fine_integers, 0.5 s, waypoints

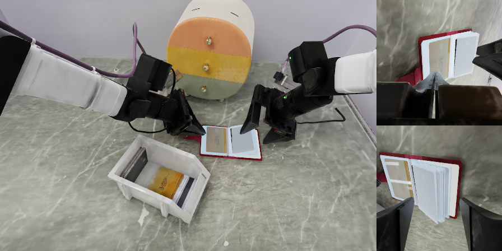R 373 -200 40, 36 37 -86, -7 -90 -42, 69. L 385 -60 36, 35 -71 -60, -4 -66 75, 0. Camera -14 -20 501, 66 -1 -75, 1 -100 3
37328,-20030,4021,-26768,2113,-4834,6906,38513,-5997,3639,22495,1380,4351,0

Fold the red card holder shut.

37757,-19352,2972,-26797,2231,-4732,7009,38404,-6025,1344,22814,1511,3961,0
